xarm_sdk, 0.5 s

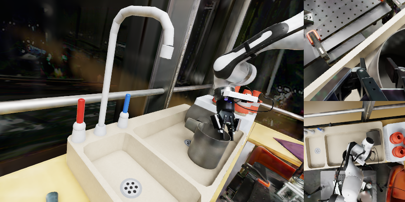R 443 -77 146, -51 36 -78, 57 82 0, 38. Camera 313 576 428, 64 -69 -34, -66 -72 23
arm.set_servo_cartesian([443.4, -77.2, 146.1, 179.8, -38.5, 145.3])
arm.set_gripper_position(354)

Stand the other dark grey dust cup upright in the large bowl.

arm.set_servo_cartesian([442.2, -76.0, 146.4, 179.7, -39.0, 145.3])
arm.set_gripper_position(377)
